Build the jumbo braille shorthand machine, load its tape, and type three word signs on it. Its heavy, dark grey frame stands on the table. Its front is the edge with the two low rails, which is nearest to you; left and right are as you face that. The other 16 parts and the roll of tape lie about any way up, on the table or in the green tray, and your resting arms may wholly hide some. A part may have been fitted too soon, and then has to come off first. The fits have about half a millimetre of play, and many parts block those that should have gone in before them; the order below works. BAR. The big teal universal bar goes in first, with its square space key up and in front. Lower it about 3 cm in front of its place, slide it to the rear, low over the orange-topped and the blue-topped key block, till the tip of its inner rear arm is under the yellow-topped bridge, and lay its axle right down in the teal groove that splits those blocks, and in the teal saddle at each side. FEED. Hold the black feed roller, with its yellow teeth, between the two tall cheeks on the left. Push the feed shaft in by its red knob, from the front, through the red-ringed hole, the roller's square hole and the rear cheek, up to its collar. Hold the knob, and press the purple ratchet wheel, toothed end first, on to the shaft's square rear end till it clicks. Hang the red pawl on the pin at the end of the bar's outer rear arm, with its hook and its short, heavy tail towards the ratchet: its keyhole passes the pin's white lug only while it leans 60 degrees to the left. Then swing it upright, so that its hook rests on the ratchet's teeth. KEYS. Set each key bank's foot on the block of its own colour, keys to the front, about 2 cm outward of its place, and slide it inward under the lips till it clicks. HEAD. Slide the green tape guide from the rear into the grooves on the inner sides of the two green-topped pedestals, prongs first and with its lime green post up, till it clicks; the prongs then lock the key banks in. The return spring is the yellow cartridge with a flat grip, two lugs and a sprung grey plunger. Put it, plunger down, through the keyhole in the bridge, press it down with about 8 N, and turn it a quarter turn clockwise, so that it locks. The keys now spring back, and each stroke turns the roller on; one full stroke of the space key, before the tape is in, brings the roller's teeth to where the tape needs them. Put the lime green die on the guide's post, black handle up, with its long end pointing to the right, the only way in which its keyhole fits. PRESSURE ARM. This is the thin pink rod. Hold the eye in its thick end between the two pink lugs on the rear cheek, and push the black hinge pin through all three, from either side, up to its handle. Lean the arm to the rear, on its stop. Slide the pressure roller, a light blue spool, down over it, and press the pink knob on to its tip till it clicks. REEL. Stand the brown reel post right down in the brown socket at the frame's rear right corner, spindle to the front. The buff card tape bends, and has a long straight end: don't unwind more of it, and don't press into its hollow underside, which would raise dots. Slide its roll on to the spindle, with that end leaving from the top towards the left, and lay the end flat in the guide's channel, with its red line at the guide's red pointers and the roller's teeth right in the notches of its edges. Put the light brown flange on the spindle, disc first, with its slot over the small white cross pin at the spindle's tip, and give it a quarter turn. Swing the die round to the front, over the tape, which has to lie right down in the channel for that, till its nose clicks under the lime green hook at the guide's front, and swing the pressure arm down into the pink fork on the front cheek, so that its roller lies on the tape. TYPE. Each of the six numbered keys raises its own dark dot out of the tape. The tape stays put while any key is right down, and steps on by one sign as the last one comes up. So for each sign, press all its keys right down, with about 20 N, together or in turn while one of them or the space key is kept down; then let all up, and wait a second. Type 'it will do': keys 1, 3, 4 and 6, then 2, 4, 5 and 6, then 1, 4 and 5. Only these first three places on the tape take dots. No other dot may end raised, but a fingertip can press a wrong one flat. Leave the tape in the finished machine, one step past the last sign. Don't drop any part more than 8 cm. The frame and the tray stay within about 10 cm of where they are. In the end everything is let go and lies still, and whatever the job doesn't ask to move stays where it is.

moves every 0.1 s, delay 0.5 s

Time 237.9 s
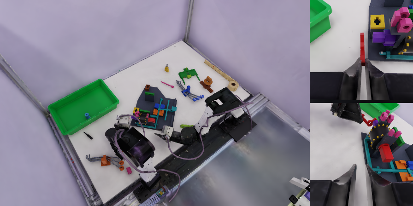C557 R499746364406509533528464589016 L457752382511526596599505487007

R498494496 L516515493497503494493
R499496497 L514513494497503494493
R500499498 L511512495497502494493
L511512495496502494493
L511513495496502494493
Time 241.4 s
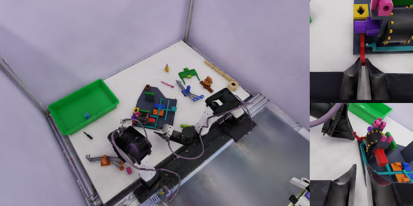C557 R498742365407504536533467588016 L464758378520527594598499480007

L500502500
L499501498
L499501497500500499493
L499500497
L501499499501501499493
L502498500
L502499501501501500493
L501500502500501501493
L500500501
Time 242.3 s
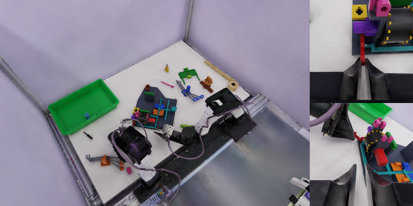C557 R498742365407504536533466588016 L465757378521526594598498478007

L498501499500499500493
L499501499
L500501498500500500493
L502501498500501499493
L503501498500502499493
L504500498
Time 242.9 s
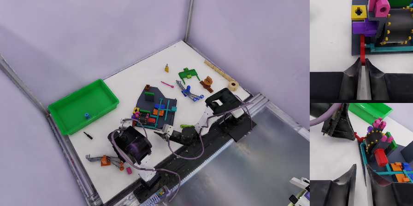C557 R498742365407504536533466588016 L465757378522526594598498478007

L504501498
L504501498
L503500499
L502500499
L502500499
L502500499
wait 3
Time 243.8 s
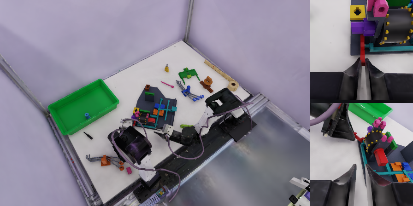C557 R498742365407504536533466588016 L466757378523526594597497477007

hold
L499500500500499500493
L500500500
L501500500
hold
L501501500501498501493
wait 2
L499502499
L500503499500497501493
L500503499500497500493
L500503500499497500493
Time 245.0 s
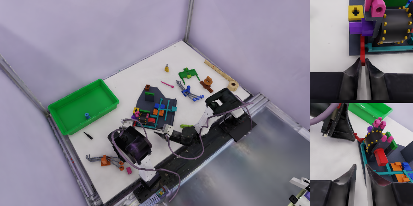C557 R498742365407504536533466588016 L466757378524526594597497476007

L499503500
L499504500499498500493
L500503499
L501503499
L501502499500499501493
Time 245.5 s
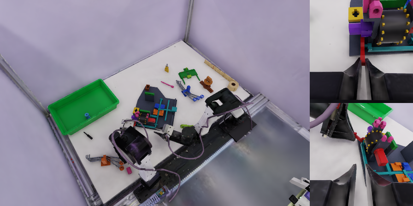C557 R498742365407504536533466588016 L466756378522524594597499477007

hold
hold
hold
L501500500501499501493
hold
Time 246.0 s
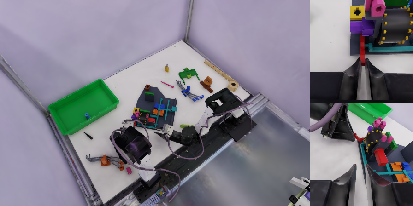C557 R498742365407504536533466588016 L466757378520525595598499480007

hold
hold
hold
L500500500501499501493
hold
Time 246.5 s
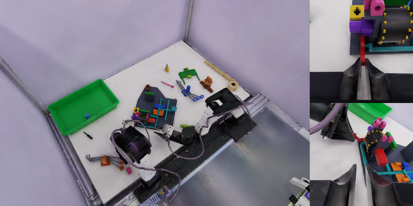C557 R498742365407504536533466588016 L466757378519525595598500480007

L501500500
L502499500
L503499500
L505499499
L505499499
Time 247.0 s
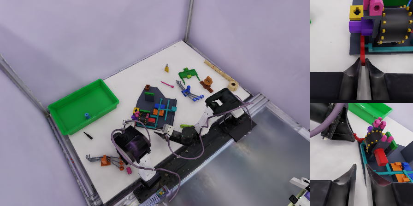C557 R498742365407504536533466588016 L466758378518524595598501481008

L505499499
L504498499
L503498499
L502498500
L501498500
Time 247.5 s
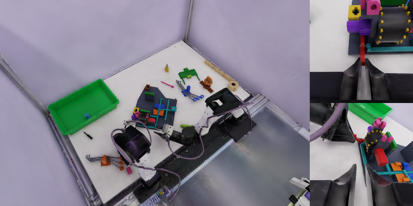C557 R498742365407504536533466588016 L467758378517524595598502482008

hold
hold
hold
hold
hold
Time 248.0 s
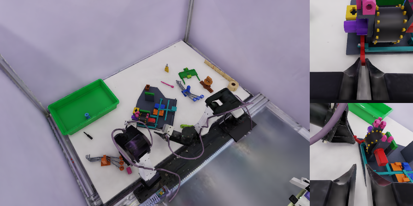C557 R498742365407504536533466588016 L468758378517524595598502482008

hold
hold
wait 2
L500500500499500500493
L499499501499500501493
L499498501498500501493
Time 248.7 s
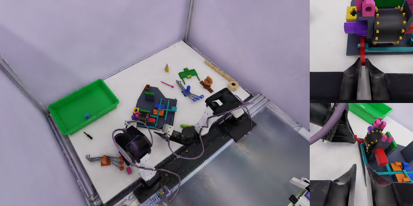C557 R498742365407504536533466588016 L468757378517524596598502482008

L499499501497500501493
L499500501497500502493
L499502502496500501493
L499502502496501502493
L499502502496501501493
L499502502496501502493
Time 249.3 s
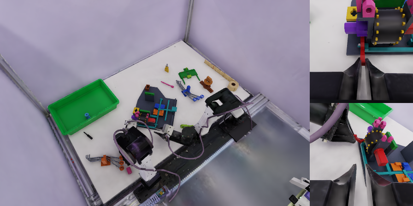C557 R498742365407504536533466588016 L468757377516525595598502483008

L500502502496501502493
L500502502495501502493
L500502502495501502493
L500501502495502501493
L500502502495502501493
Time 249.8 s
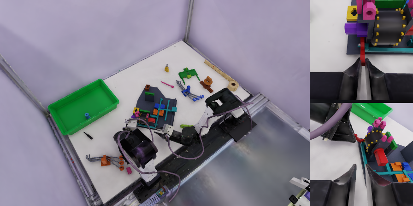C557 R498742365407504536533466588016 L469756377515529595599501484008

L500502502495502501493
L500502501495502502493
L500501502495502502493
L500501502495501502493
L500501502494501502493
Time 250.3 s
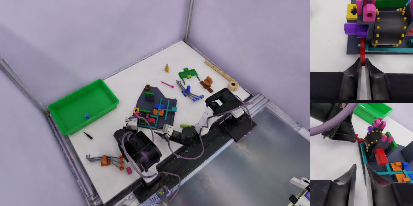C557 R498742365407504536533466588016 L469756377514533593599501484008

L500501502493501502493
L500500502492502502493
L500500502492502502493
L500500502492502502493
L500500502492502503493
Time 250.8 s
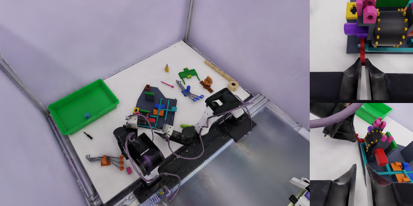C557 R498742365407504536533466588016 L469756378514538591599501484007

L500500502491502503493
L500500502491502503493
L500499502490501503493
L500499501490501503493
L500499502489501503493
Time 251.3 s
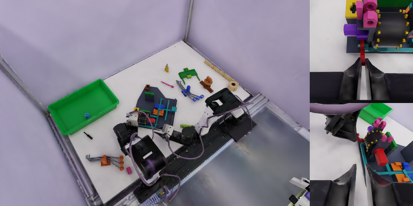C557 R498742365407504536533466588016 L469756378514545588599501484008

L500499502489502502493
L500499502489502502493
L500499502488502502493
L500500502488502503493
L500501502487502503493
